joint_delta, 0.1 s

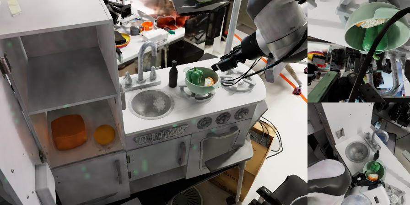R joints -10 16 -10 -116 69 153 -92, 680 -201 238, 67 19 -71, -27 96 0, 60. Camera 213 417 737, 59 -45 -67, -60 -80 0

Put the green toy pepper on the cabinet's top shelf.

R500517500522498492503501
